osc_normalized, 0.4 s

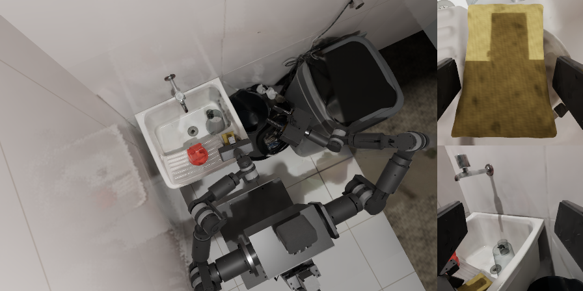R 492 -187 195, 82 57 -1, 56 -81 -18, 65. L 487 5 -27, 44 -7 -89, -10 -99 2, 69. Camera 267 182 1394, 17 -8 -98, -43 -90 0

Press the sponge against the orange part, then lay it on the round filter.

[0.000, 0.000, 0.000, 0.000, 0.000, 0.000, -0.51, -0.049, 0.015, 0.107, 0.000, 0.000, 0.000, -0.61]
